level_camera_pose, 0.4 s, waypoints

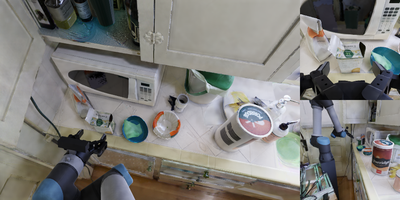R -220 728 246, 16 57 81, 98 0 -19, 85. Camera 883, 0 88 48, 100 0 0
R445682312516557581598500481085

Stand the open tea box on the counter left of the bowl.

done
